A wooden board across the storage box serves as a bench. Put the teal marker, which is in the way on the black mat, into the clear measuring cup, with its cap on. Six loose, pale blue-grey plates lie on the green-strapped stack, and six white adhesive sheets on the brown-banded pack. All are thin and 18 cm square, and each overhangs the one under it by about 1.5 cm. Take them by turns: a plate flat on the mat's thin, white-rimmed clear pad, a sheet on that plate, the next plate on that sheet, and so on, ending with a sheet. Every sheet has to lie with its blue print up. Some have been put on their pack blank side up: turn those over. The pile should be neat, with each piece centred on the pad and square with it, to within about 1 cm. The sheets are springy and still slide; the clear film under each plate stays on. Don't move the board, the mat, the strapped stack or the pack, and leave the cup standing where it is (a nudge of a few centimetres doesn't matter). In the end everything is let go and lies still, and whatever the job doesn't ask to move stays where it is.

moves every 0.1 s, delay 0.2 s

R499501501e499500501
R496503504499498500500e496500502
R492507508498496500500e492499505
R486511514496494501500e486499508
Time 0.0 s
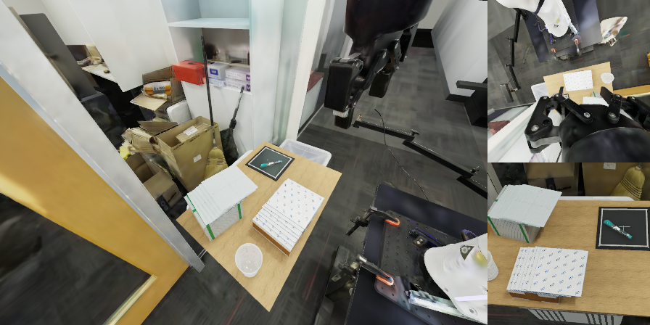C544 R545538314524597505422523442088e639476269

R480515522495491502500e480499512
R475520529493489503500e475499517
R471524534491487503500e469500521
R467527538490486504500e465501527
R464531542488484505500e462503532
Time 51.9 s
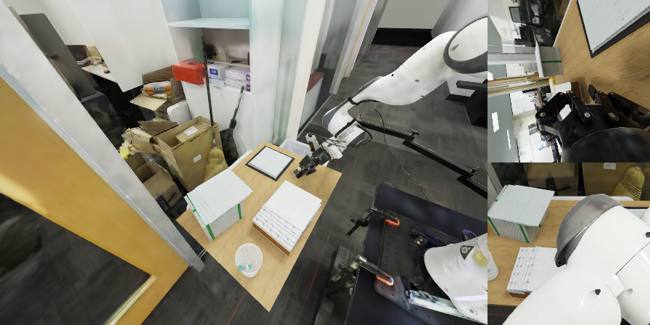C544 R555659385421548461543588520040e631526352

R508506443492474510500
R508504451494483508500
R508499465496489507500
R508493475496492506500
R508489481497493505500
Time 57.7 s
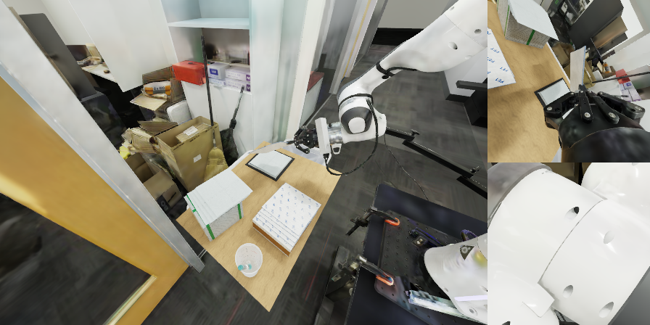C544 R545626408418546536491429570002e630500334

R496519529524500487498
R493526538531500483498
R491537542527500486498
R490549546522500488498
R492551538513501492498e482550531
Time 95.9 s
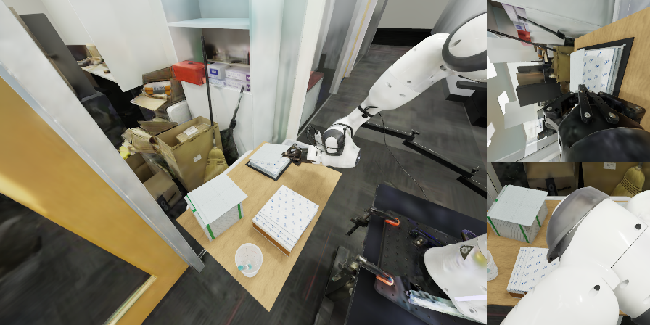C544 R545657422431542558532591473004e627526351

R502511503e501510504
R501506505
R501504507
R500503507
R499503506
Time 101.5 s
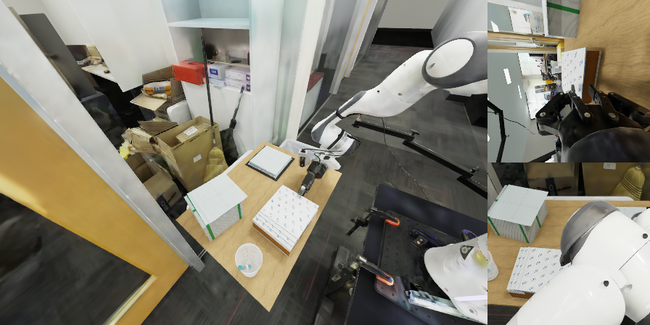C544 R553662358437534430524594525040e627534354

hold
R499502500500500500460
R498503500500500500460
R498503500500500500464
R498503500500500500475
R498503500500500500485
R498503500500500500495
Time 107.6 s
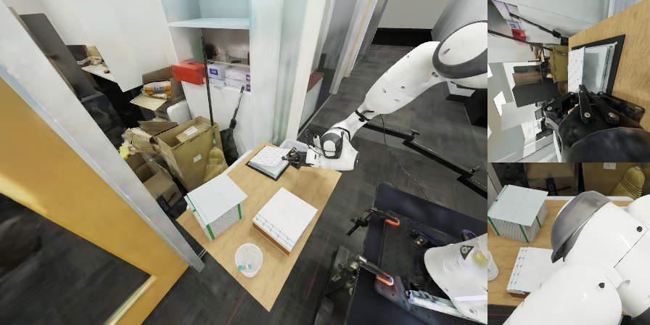C544 R546662421431545557534589471002e626529353

R498498503
hold
hold
hold
hold
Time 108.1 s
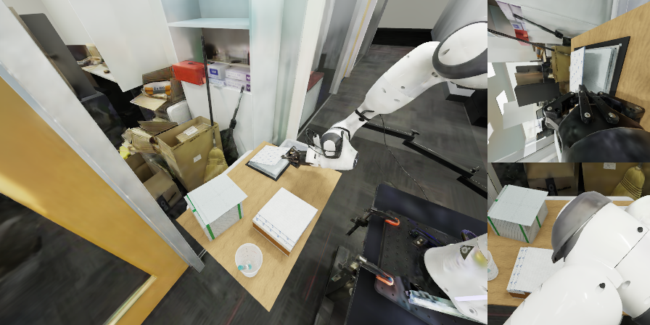C544 R545661422430543558533590473002e626530353

hold
hold
hold
R499499500499501500538
R498498501499501500538
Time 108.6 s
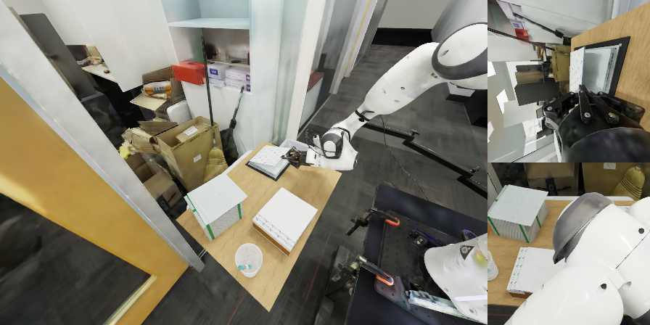C544 R545662422430543557533591473002e626530353

R499504501500500500534
R499510500500500500524
R507512493500500500514
R515513486500500500505
R515499482
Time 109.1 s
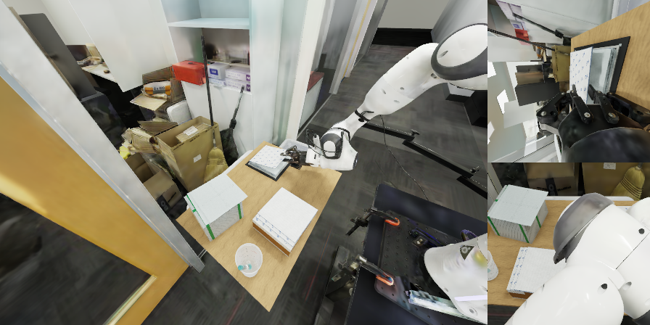C544 R545662423430542557533591473037e627530353

R512484478
R489471469500494498500e507471489
R467462460500489497500e499466486
R453462454499477495500
R450468451499467492500
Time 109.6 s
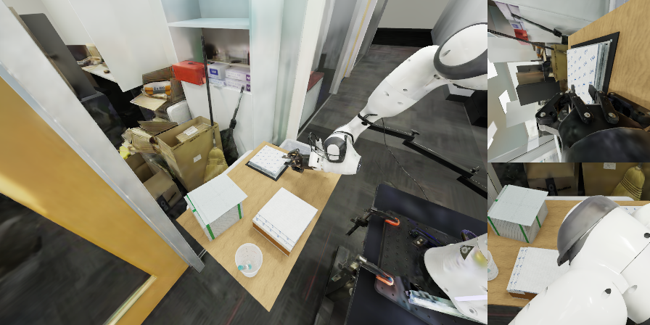C544 R545662417428542556531591472040e628530353

R454475456498462493500
R459480463498461493500
R459485467499462495500
R458489468499462496500e481504498
R455492467499462498500e475510500
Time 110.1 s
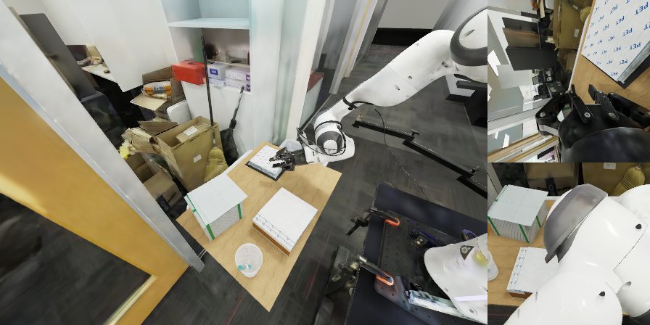C544 R524650399411543514543590491040e625525351

R452492467499462501500
R451495467498462504500
R452499469498461506500
R445503466498465507500
R437506463498468508500
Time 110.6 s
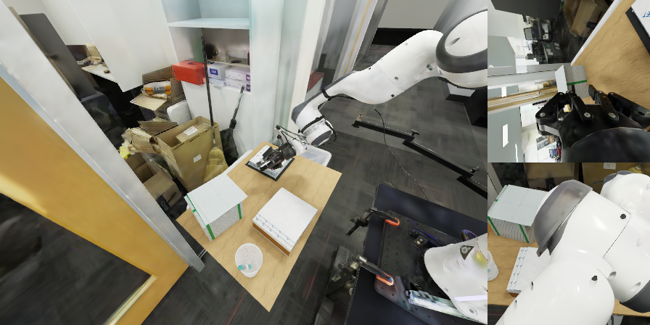C544 R507644385415541466539591513040e617530351

R436513463498479505500
R438519465499488503500
R452519474500495501500
R465515482
R479508495
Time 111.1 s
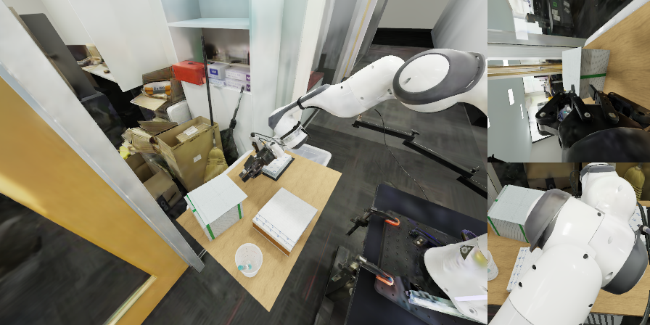C544 R488647371425535443528594520040e605543350

R488504505
R493501508
R494500507
R495500505
R495500504
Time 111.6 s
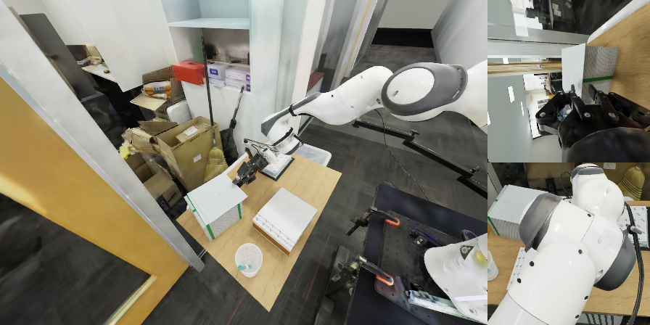C544 R482649367426534441527594520040e600547349

R495501503
R495501502
R496501501
R497501500
R498500500
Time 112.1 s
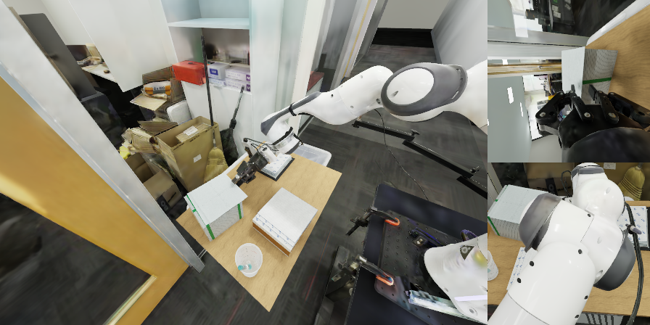C544 R481649368426535442528594521040e600548349

hold
hold
hold
hold
R500500500500500500460
R500500500500500500460
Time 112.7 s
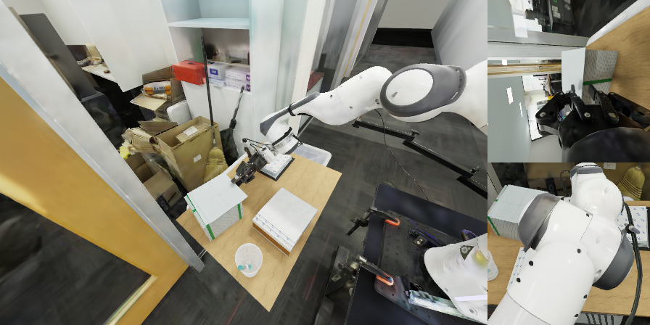C544 R481649368426535443528594521040e599548349

R501500500500500500464
R501500500500500500474
R501500500500500500485
R501500499500499500493
R501486499500499500494
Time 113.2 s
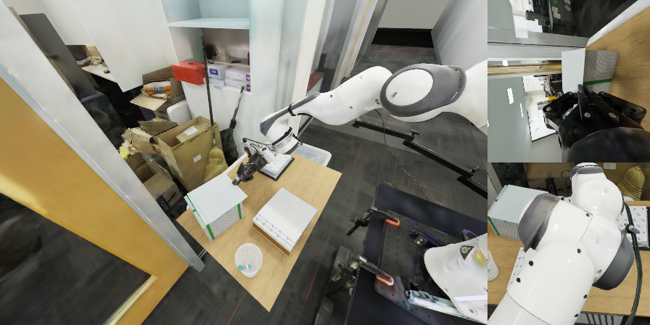C544 R480649368426535443528594520006e599548349

R501472500500499500494
R514454510500500500494
R527439518500501499494
R550439530500511496495
R569446539500520493495
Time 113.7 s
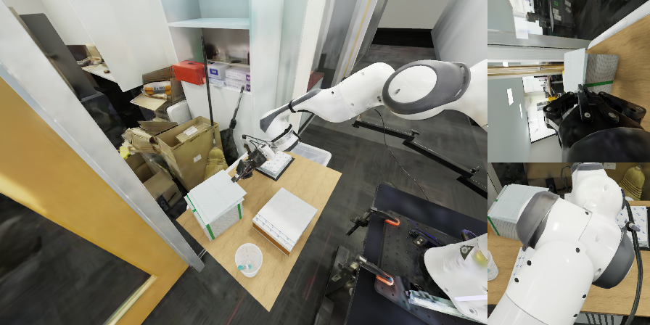C544 R480644371425535444528594521005e601544348

R579463540500530491500
R580477534501535489500
R576488525502537489500
R571494519502538490496
R568500517502538492496
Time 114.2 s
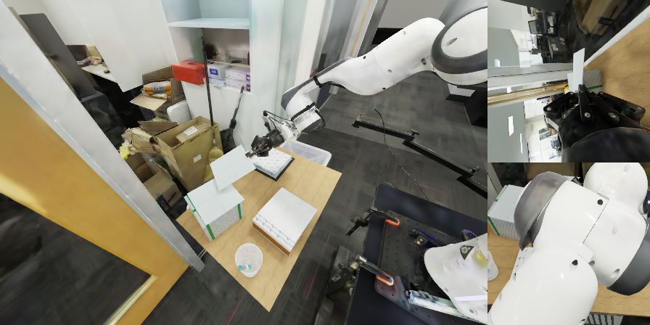C544 R499629394412540473539592509004e614524347

R567503519502538494496
R565509522502538496496
R563513526502538498496
R562523530503536500496
R563532534504535501496
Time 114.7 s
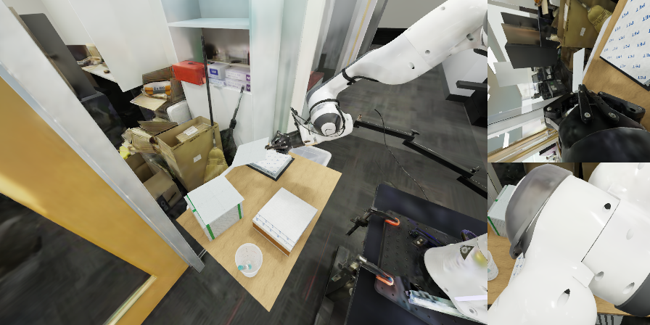C544 R522632409414546524543589485003e624513344

R554542531504525502496
R545551527504515502496e518536523
R527548516503507501496e516539523
R513542510503503501496
R502525506503501501496
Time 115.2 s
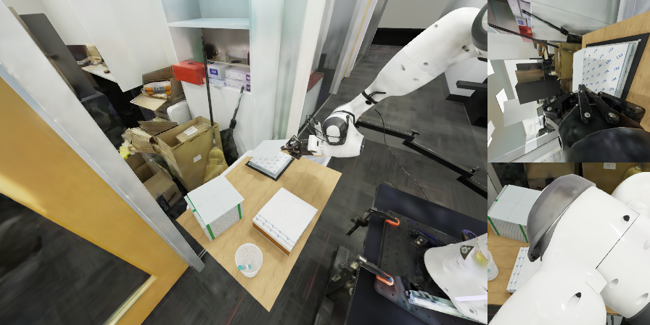C544 R544646421430545555534589471003e628517347

R496511503
R494500502
R495495501
R495494499
R496496497
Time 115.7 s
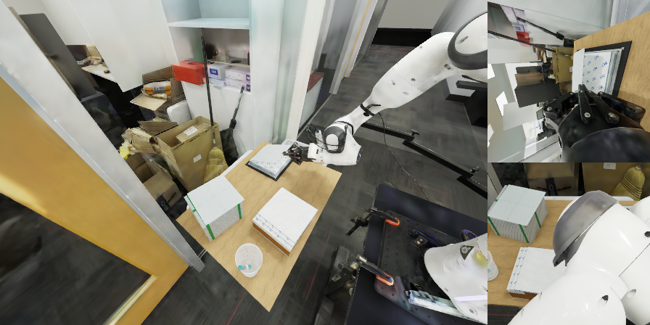C544 R546655423431544558533590472003e630526352

R499498497
R502499498
R503500498
R503501498
R501501497
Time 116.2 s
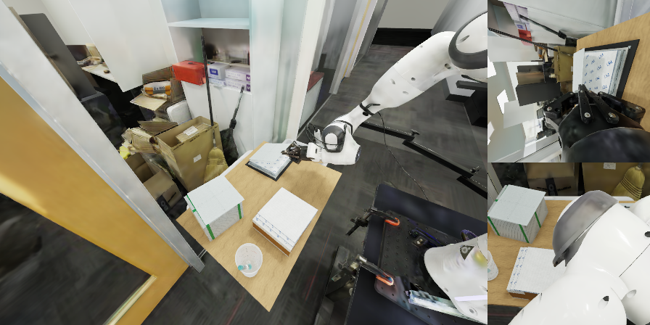C544 R545654424430543558533590473003e630526352

R500501497
R499500497
hold
hold
hold
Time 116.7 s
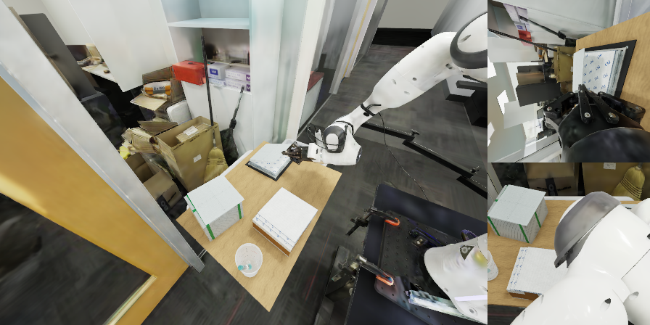C544 R545654423430543558533590473003e631526352

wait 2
R500506501500501500496
R500513502501503499496
R500513502
R500511501
R500508502
R500505504
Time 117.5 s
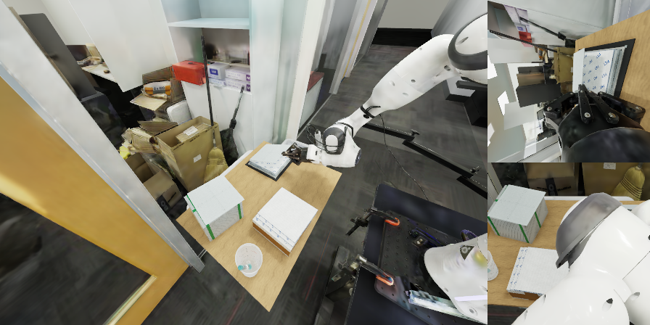C544 R545656423431542559533591473003e631527352

R500504504
R500503504
R500503504
R499503503
R498503502
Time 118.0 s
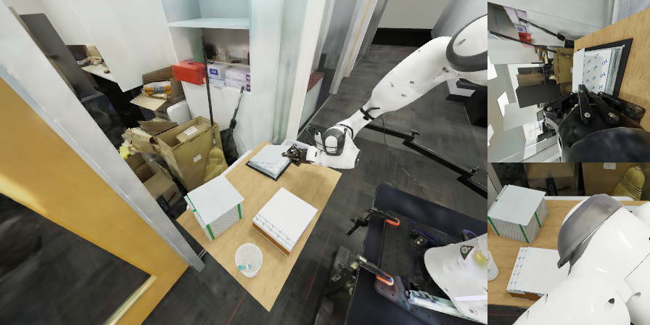C544 R546657423432542560532591473003e631528352

R498502501
R498502500
hold
hold
hold
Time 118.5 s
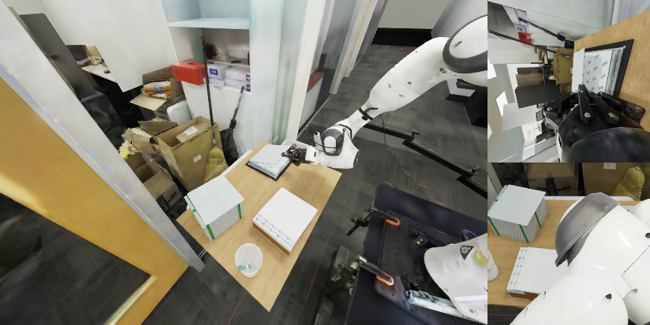C544 R545657423432542560533590474003e630528352

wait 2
R501502500499500501536
R501504500499500501536
R503513499499500501536
R503520497499500501530
R510521491500499501521
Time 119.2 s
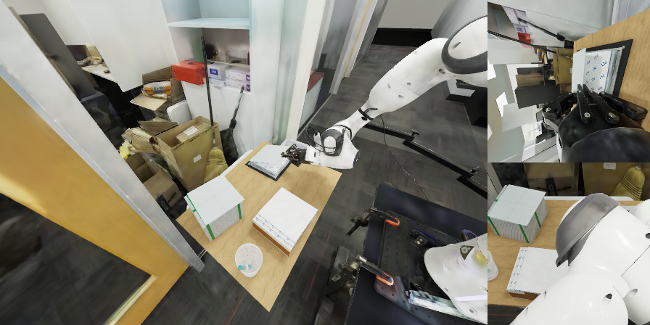C544 R545658423432543560533590473014e630529353

R515518485500499501511
R516501479501497500500
R515484472501495500500e523480494
R508477458500486498500e525472491
R503474445499477497500
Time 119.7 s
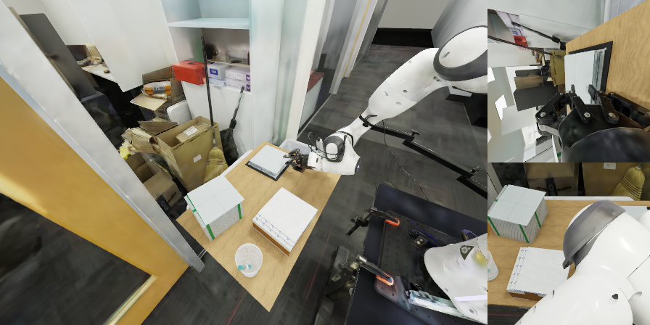C544 R550666420434544560533590470040e631532354

R501478440498468495500
R500483441496462495500
R501486445496460495500
R501489449497460496500
R501491450497460497500
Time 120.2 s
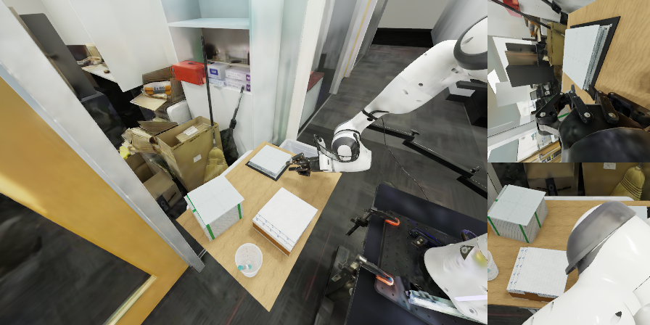C544 R550663404419547535543588482040e636527352

R502493449497460498500
R503493450497460500500
R503494451497460502500
R503495453497460504500
R502497455497459505500
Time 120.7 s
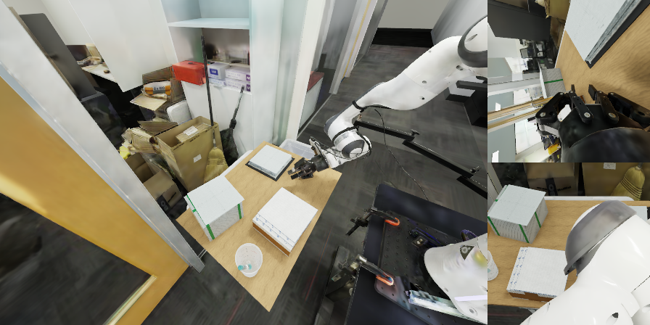C544 R549662387413548490548588504040e636526352

R502499454496459507500
R502503452496460509500
R504507450496468508500
R506510448496475507500
R508509457498484505500
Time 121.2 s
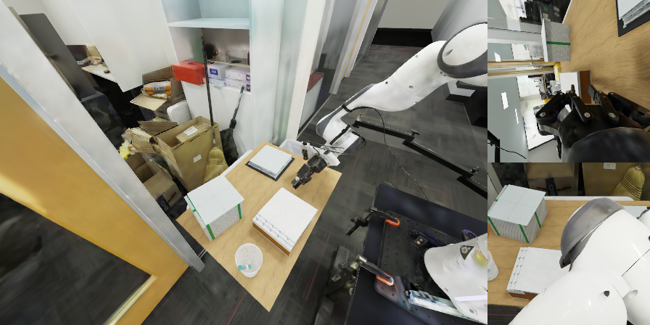C544 R549660369425539446533592522040e631530353

R509506466499490504500
R509501479500493503500
R509497487501495502500
R509495491501495502500
R508494493501496501500
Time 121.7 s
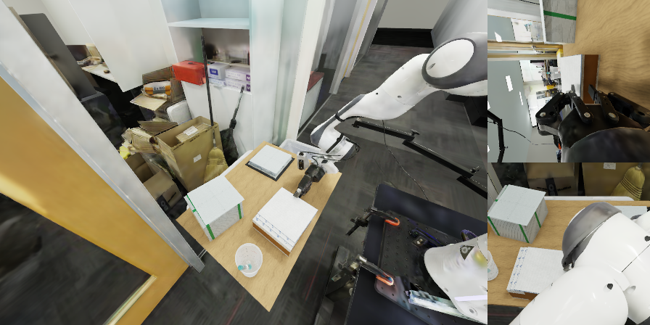C544 R549664356432534435526594522040e628535355

R508494493501496501500
R508494493501496501500
R507494494501496501500
R505494496
R503495498
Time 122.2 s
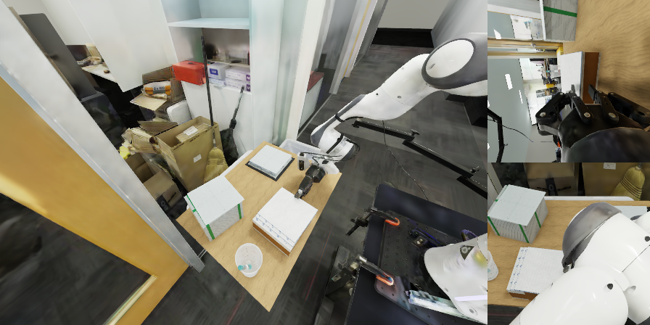C544 R550664355434534433525594523040e628535355

R502496499
R501497500e506498500
Re506500501
hold
R498500501
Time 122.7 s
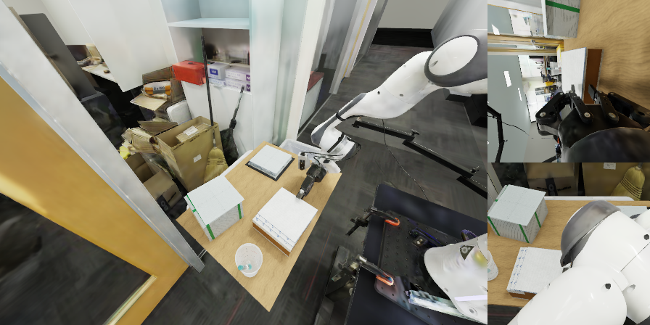C544 R552663354435535432525594525040e628534354

R497500500
R496501500
R497502501
R498503501
R499504501
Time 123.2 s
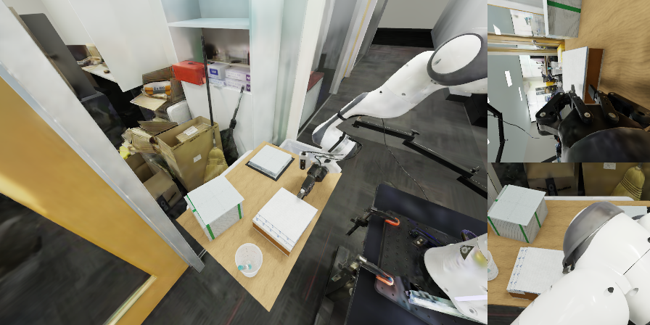C544 R552662354435534432524594524040e629533354

R499504502
R499504501
R499504501
R499503500
R499502501
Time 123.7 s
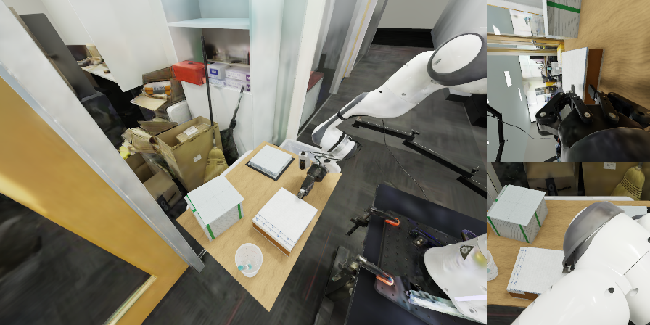C544 R551662354435534432524594524040e629533354

hold
hold
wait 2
R499500501500500501460
R499500501500500501460
R500500501500500501464
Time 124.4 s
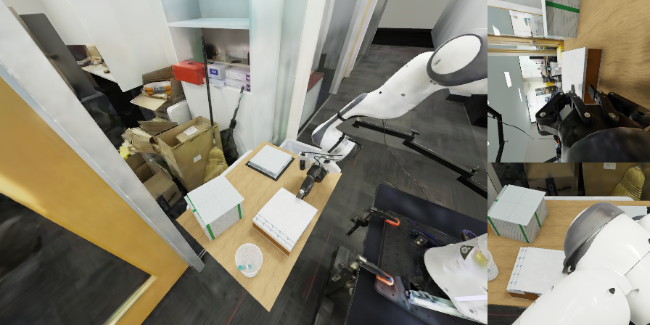C544 R551663354435534433525594524038e630534355

R500500500500500500475
R500500500500500500485
R500500500500500500494
R500487499500500500495
R500474499500500500495
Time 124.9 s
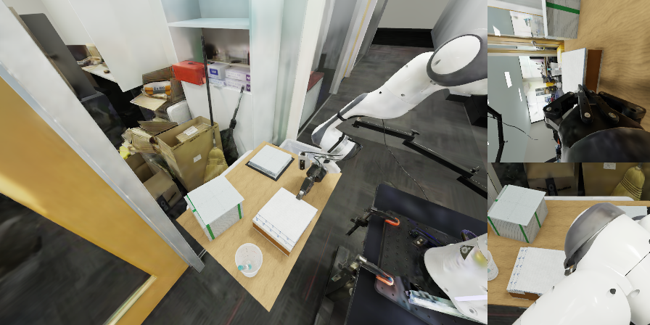C544 R551663355434534433524594524005e630534354

R499447503
R499423505
R499411519504507499500
R498407530509514498500
R498422538514523499500
